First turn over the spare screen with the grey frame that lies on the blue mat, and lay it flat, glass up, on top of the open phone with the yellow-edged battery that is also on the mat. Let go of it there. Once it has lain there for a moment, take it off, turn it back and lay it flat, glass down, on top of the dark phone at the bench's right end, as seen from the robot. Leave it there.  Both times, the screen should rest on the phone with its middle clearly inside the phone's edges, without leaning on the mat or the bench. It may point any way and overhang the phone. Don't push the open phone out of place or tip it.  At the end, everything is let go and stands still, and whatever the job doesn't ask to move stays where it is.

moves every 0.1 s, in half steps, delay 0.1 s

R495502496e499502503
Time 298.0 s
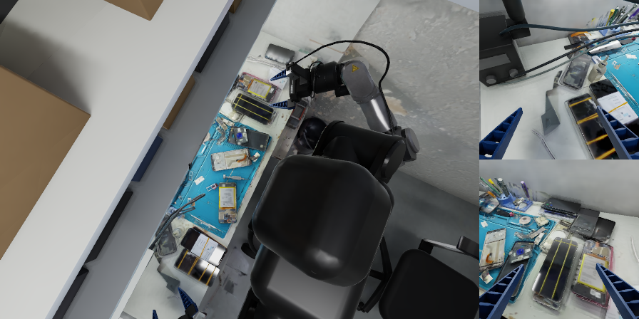C581 R528699346419558501505506600101e616670288 L442701165448559562575496566101e537674134

R481508485495496498500e493506508
R459518469489492497500e486512521
R439524455487486496500e478516532
R423528438484482495500e470520538
R415530422482480491500e462522544
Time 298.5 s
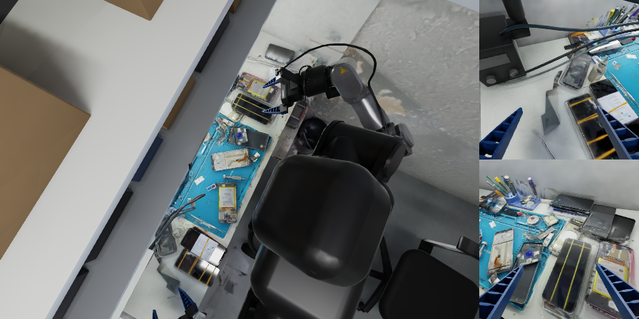C581 R520704339421560492500514599101e612672292 L442701165448559562575496566101e537674134

R410530409483478489500e455524548
R411530397484474486500e447522554
R414528391486474482500e441520560
R424526388492474480500e436516560
R436526389498474479500e432510560
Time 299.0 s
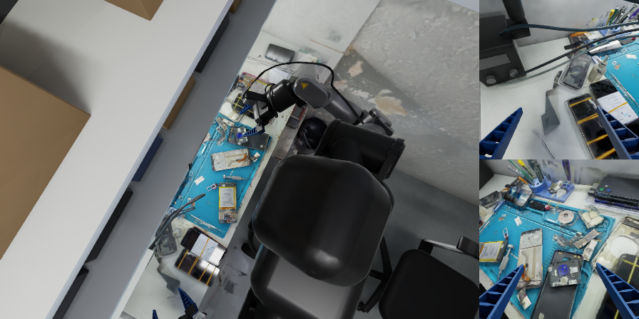C581 R499713316434568469486530594101e601677304 L442701165448559562575496566101e537674134

R450526395501476477500e429504559
R462524405508480476500e428498557
R474524419513482477500e429494555
R485524431517484480500e434488550
R493524447520490483500e437482548
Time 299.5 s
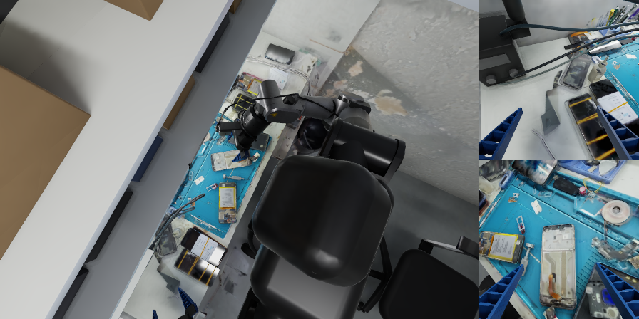C581 R490721293456582464479530593101e584677318 L442701165448559562575496566101e537674134

R499522462524492485500e442478544
R503520476524494490500e446476539
R504516487523498493500e451474536
R507514496522500495500e457474531
R506512503521500496500e462476526
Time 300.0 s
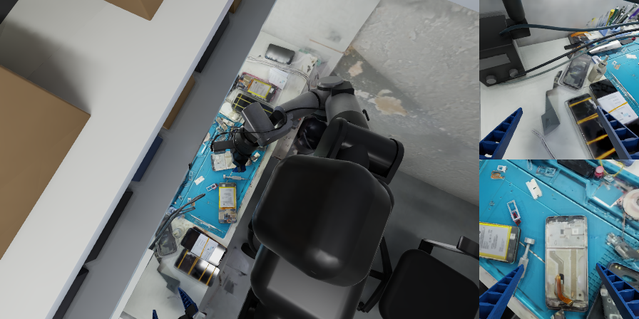C581 R490727286466592480481514597101e571672328 L442701165448559562575496566101e537674134

R506508508519500497500e468478521
R505504509515500499500e475480517
R503502505510500502500e482484514
R500502504507500501500e490490507
R499500503e495496503
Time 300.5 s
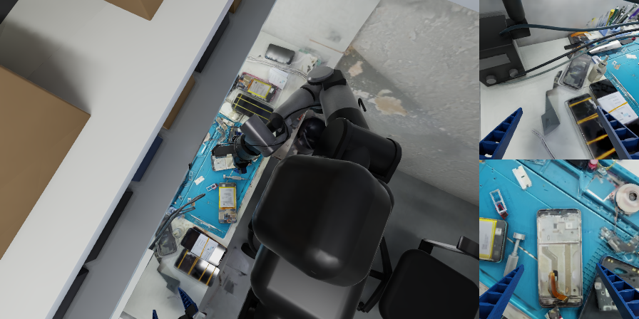C581 R492729288468594492482502598101e565667332 L442701165448559562575496566101e537674134

hold
hold
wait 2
R499502498
R499504498
R499508498e490478516
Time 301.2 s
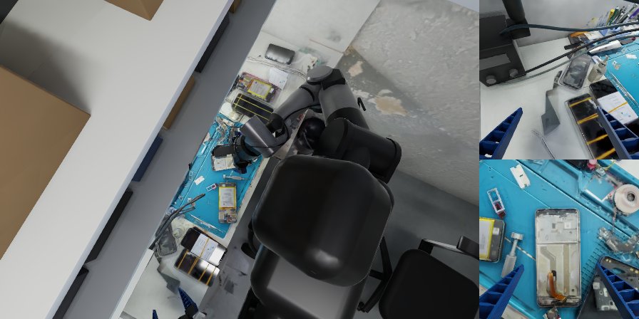C581 R492729289467594494482500598101e564667333 L442701165448559562575496566101e537674134

R499510498e486472521
R500508504
R500508500500500500495
R501508502500502500495
R503510501e489480513
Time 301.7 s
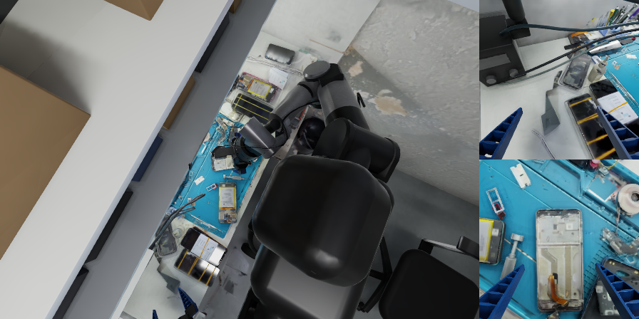C581 R491730288467594493482501598098e562664335 L442701165448559562575496566101e537674134

R502510499e485476515
R498508505
R499508503
R501508502
R500508500e494490505
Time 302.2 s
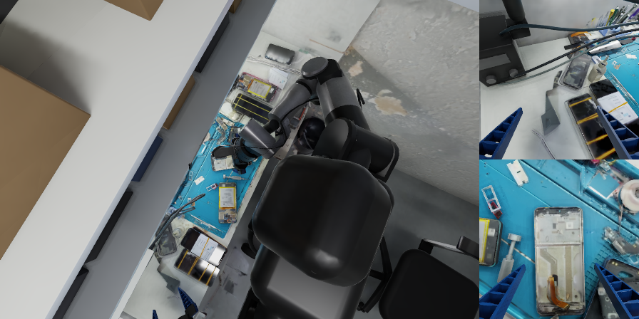C581 R491732288467594494483501599097e560661336 L442701165448559562575496566101e537674134

R502510499e492488506
R499508503
R499508503
R500508500
R500510500
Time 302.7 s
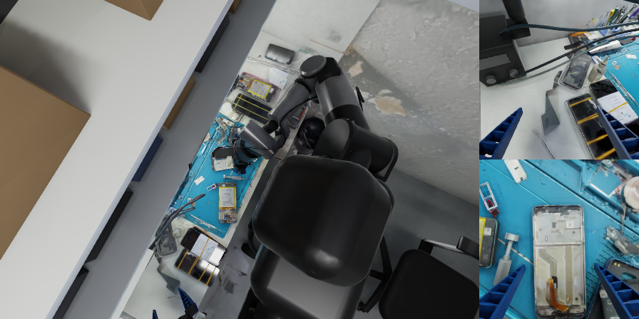C581 R491734288467594494483500598097e559660337 L442701165448559562575496566101e537674134

R502510499
R502510499
R503508496
R504508498e497494504
R502508499e496494505
